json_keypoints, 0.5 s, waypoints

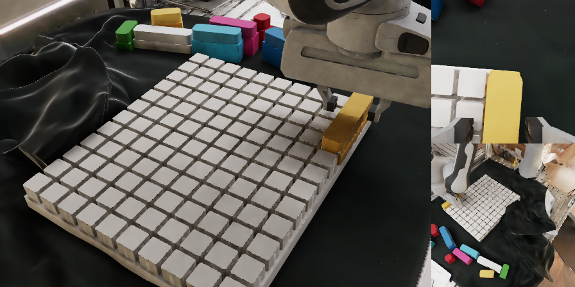R 575 -210 62, 2 -1 -100, 6 -100 1, 46. Camera 73 -330 425, 62 44 -65, 53 -84 -6
{"arm": {"points": [572.7, -209.8, 182.2, 573.2, -177.6, 62.0, 577.1, -243.4, 62.4]}}

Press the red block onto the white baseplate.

{"arm": {"points": [673.8, -175.7, 204.5, 652.1, -151.5, 84.4, 695.7, -200.4, 84.6]}}
